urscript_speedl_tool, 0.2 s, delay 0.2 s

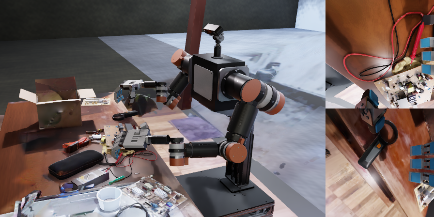R -254 730 2127, 0 100 0, 64 0 -77, 82, tips -101 -51 144, -127 -151 145, -99 -168 142, -70 -181 139. L -128 774 1531, 23 86 45, -93 33 -16, 125, tips -103 41 146, -145 186 137, -117 205 135, -85 217 135. Base. Head 0 40. Camera 838, 0 34 94, 100 0 0

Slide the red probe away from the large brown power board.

speedl(in_tool([0.000, 0.000, 0.000, 0.00, 0.00, 0.00]), a=5) # right
rq_move(104) # right
set_thumb([0.000, 0.000, 0.000]) # right
set_index([0.000, 0.000, 0.000]) # right
set_middle([0.000, 0.000, 0.000]) # right
set_ring([0.000, 0.000, 0.000]) # right
speedl(in_tool([0.008, -0.009, -0.001, 0.00, 0.00, 0.00]), a=5) # left
rq_move(36) # left
set_thumb([0.000, 0.000, 0.000]) # left
set_index([0.000, 0.000, 0.000]) # left
set_middle([0.000, 0.000, 0.000]) # left
set_ring([0.000, 0.000, 0.000]) # left
set_base([0.000, 0.000, 0.00])
set_head([0.00, 0.00])
